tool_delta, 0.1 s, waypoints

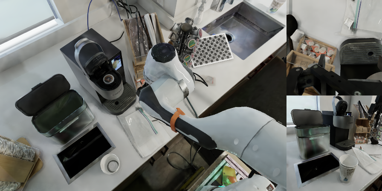R 33 733 411, -7 97 21, -77 9 -64, 85. Camera 1015, 0 89 46, 100 0 0

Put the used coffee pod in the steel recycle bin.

R402558473501501498500
